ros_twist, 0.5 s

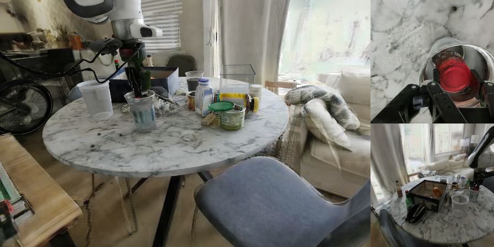R 438 -198 112, 0 -2 -100, 28 96 -2, 43. Camera 84 -662 289, 70 57 -44, 61 -79 -5

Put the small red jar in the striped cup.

twist: {linear: {x: 0.000, y: 0.000, z: -0.016}, angular: {x: 0.00, y: 0.00, z: 0.00}}
gripper: {position: 0.003}
